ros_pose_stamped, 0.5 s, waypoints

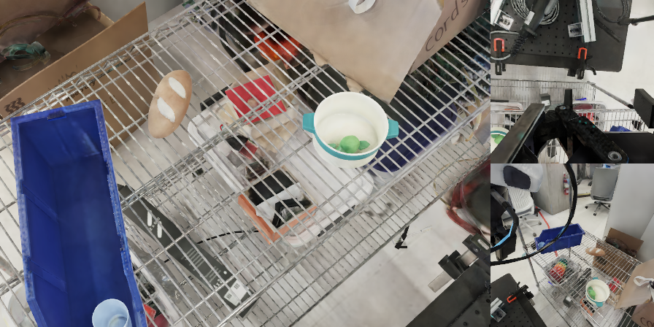R 321 31 463, -16 25 -96, -15 95 27, 65. Camera 337 332 855, 38 -28 -88, -60 -80 0
pose: {position: {x: 0.3213, y: 0.0307, z: 0.4632}, orientation: {x: 0.088, y: -0.985, z: -0.132, w: 0.072}}
gripper: {position: 0.0651}

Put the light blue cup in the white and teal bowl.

pose: {position: {x: 0.4186, y: 0.0830, z: 0.3381}, orientation: {x: 0.362, y: -0.924, z: -0.104, w: 0.067}}
gripper: {position: 0.0321}
